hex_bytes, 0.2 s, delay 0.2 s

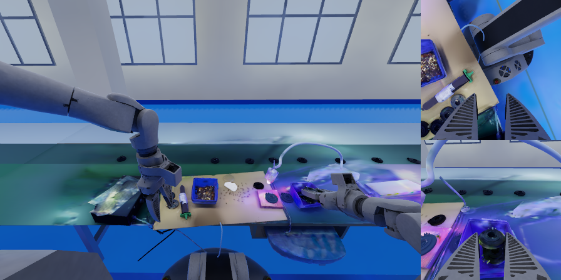R 436 544 552, -7 56 83, 100 1 8, 55. L -168 500 418, 6 100 -3, -38 0 -92, 61. Base. Camera 602, 0 46 89, 100 0 0

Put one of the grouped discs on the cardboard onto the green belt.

8008008008008008006A98008008008008008007A4800800800
